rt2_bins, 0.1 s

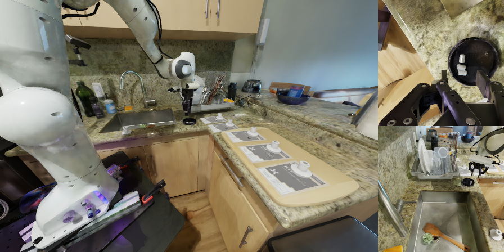R 576 53 258, -1 2 -100, 92 40 0, 43. Camera 41 -440 534, 66 60 -46, 66 -75 -2

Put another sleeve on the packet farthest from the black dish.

0 128 130 127 127 128 127 124
